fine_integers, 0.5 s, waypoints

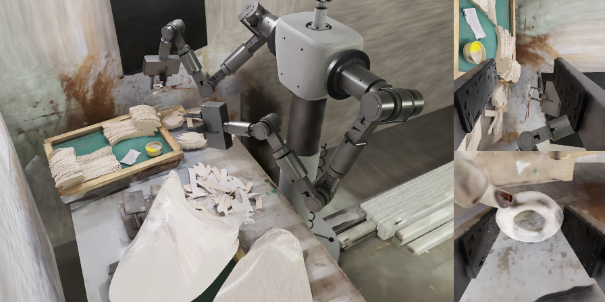R 420 -643 163, 14 -32 -94, 99 -2 16, 52. L 465 -98 282, 49 -84 -24, 5 -25 97, 47. Camera 904 1137 1126, -35 -72 -60, -90 43 0
42006,-64303,16306,20260,19382,-1682,5226,46466,-9800,28223,17858,4106,4358,4681

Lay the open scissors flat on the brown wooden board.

41203,-67232,4916,20505,19881,-2801,1140,46470,-9730,27599,17987,4135,4342,4680
